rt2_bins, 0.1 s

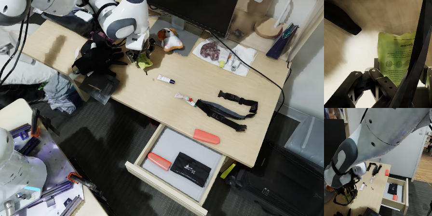R 634 147 42, 1 1 -100, 99 -15 1, 56. Camera 231 -433 931, 30 34 -89, 74 -67 0

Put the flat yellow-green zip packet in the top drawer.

0 128 128 127 128 128 128 206
